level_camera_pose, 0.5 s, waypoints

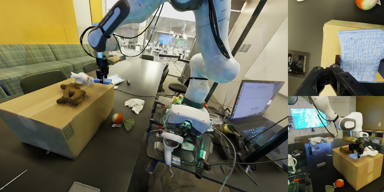R -259 310 653, 0 100 0, -9 0 -100, 59. Camera 625, 8 52 85, 99 -15 0
R435578413500600500491500400059

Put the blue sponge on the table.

R455572370500600500491500400019
